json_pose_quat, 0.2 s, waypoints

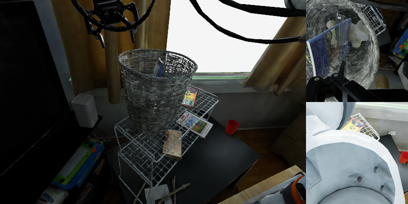R 502 383 720, -5 -17 -98, 18 97 -18, 88. Camera 22 457 869, 73 -31 -61, -35 -94 6
{"arm": {"position": [0.502, 0.383, 0.720], "rotation": [0.018, -0.092, -0.992, 0.087], "gripper": 0.088}}

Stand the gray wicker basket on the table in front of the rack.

{"arm": {"position": [0.519, 0.382, 0.717], "rotation": [0.011, -0.113, -0.990, 0.088]}}
